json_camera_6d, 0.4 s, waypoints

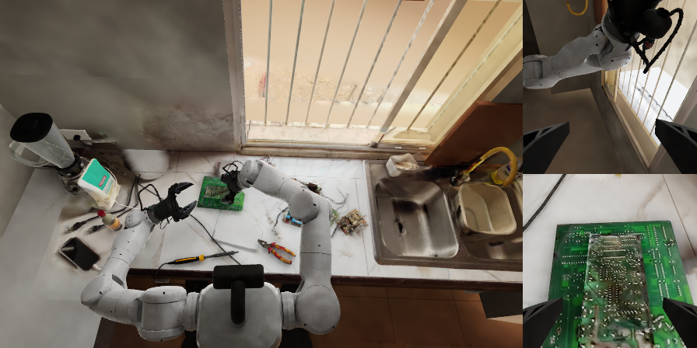R -162 81 1364, -58 32 75, 15 -86 49, 89. L -266 75 1150, 86 -46 -22, -30 -80 52, 89. Camera 1280, 2 -50 -87
{"right": {"position": [-0.162, 0.081, 1.364], "rotation": [-0.800, -0.399, -0.449, 0.152, -0.858, 0.491], "gripper": 0.089}, "left": {"position": [-0.266, 0.075, 1.150], "rotation": [0.417, 0.381, 0.825, -0.297, -0.801, 0.520], "gripper": 0.089}}

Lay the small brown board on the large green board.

{"right": {"position": [-0.159, 0.078, 1.363], "rotation": [-0.799, -0.402, -0.448, 0.156, -0.857, 0.491], "gripper": 0.090}, "left": {"position": [-0.266, 0.075, 1.150], "rotation": [0.416, 0.382, 0.825, -0.297, -0.801, 0.520], "gripper": 0.090}}
